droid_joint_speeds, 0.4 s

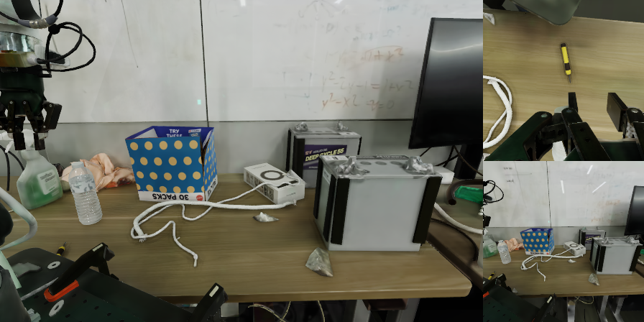R joints 12 7 42 -132 1 128 22, 265 399 279, -17 -7 -98, -52 85 3, 37. Camera -3 -250 425, 84 42 -34, 44 -90 -1

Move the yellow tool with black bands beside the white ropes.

[-0.01, 0.00, 0.01, 0.00, 0.01, 0.00, -0.01, 0.58]
